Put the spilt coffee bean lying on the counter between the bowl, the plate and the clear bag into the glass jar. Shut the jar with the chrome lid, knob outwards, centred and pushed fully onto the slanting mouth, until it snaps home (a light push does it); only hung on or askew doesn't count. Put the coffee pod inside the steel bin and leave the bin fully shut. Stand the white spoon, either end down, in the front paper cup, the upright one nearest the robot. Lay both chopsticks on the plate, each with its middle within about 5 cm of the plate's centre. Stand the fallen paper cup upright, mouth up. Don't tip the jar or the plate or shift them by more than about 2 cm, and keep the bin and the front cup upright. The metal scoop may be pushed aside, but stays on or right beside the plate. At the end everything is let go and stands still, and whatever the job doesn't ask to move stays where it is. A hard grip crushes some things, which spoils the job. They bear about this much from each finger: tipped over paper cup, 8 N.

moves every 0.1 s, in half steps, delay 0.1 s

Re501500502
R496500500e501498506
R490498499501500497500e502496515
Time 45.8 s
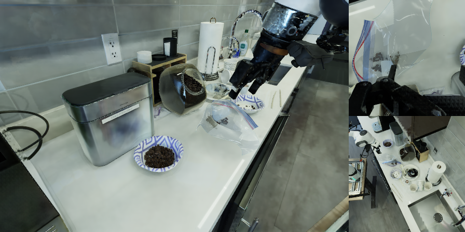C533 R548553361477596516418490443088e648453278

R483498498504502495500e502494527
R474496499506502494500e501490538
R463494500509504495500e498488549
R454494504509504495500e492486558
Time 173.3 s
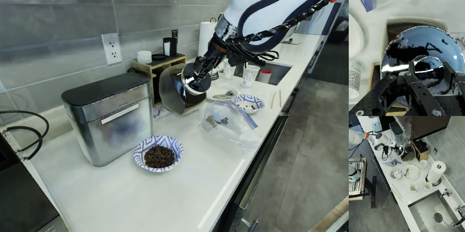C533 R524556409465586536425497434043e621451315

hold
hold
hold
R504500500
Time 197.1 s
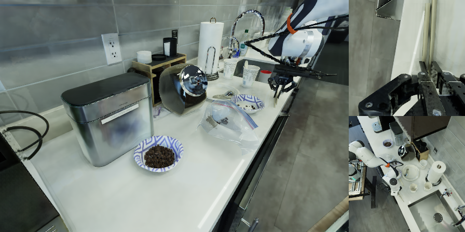C533 R635600454500600501413499549013e617472353

R437372483497516499490
R390390473497524499490
R361414467497530499490
R349436462496534498490
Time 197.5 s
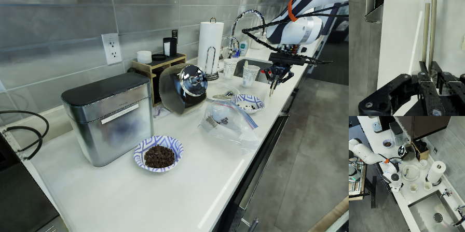C533 R624587456499600501415499553013e616468348

R350446464498536497490
R355450468497538495490
R358450473497538495490
R365456490498538497490
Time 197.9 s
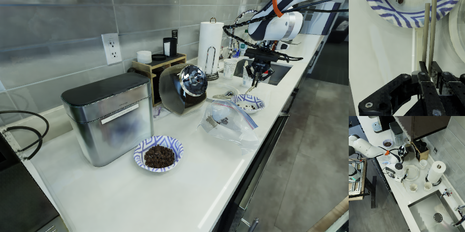C533 R602584453499600501424498565013e611467344

R371466507497536495490
R382482531497534495490
R386496551497530495490
R393506566497528495490
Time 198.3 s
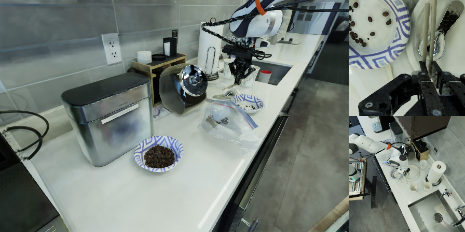C533 R577581453498600500436499577013e603470344

R397510573497528495490
R419504565498524497490
R440496555500518496490
R468484537501514497490
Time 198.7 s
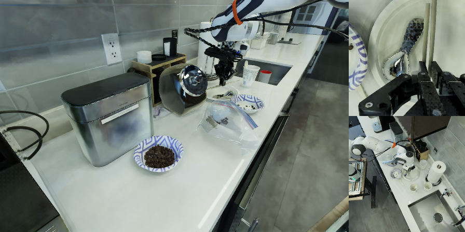C533 R561586461499600500444500583013e595482351

R488472523499510498490
R497464511499508498490
R500460504498508501490
R501460502498508501490
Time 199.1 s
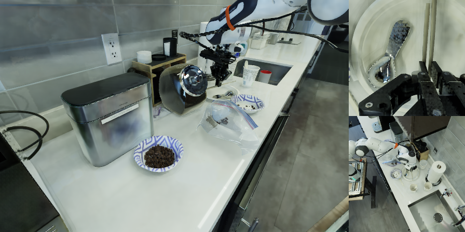C533 R559588465500600500446500584013e593487355

R501462497498506501490
R501466497
R501474495
R503482494
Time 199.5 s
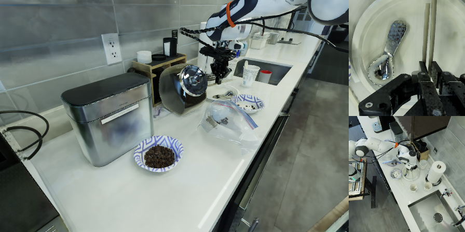C533 R558585466500600500448500585013e594487355

R506490494
R506496494
R507502496
R507504496
